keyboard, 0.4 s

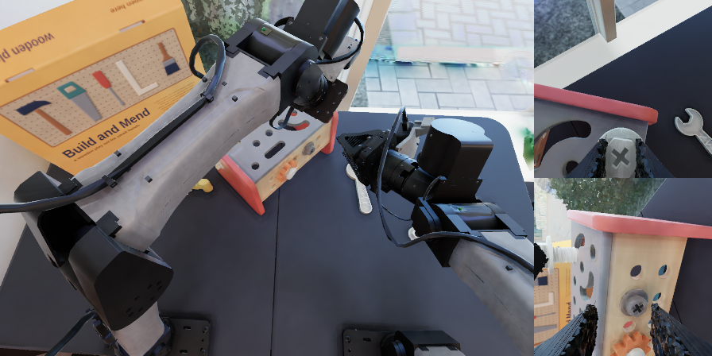R 140 446 256, -51 47 72, 40 87 -28, 35. L 89 403 331, 35 81 47, 80 1 -60, 20. Camera 614, -2 92 39, 100 3 0

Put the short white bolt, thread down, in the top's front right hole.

R> r1 w1 L> f10 x20
